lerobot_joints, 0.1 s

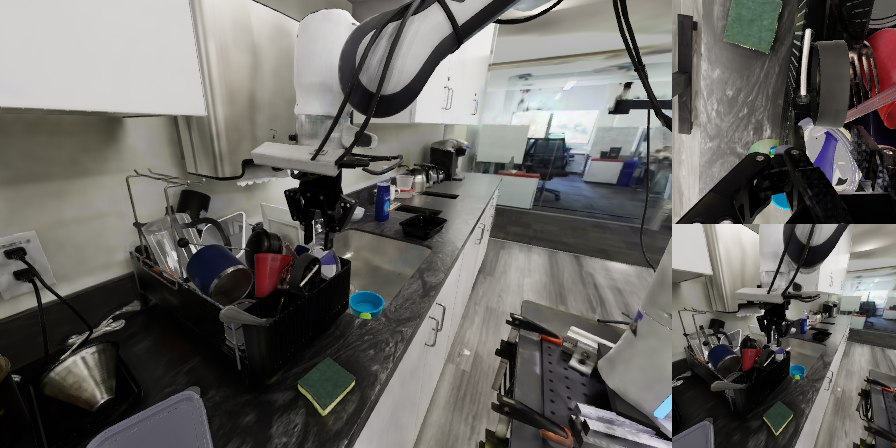R joints -17 9 40 -119 -8 129 108, 541 212 240, 5 1 -100, 99 14 6, 39. Camera 247 570 441, 54 -77 -34, -82 -58 0
{"j1.pos": -16.9, "j2.pos": 8.7, "j3.pos": 39.6, "j4.pos": -119.5, "j5.pos": -7.8, "j6.pos": 129.3, "j7.pos": 107.6, "grip.pos": 44}

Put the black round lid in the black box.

{"j1.pos": -15.8, "j2.pos": 11.8, "j3.pos": 38.7, "j4.pos": -120.0, "j5.pos": -11.7, "j6.pos": 133.4, "j7.pos": 110.1, "grip.pos": 44}
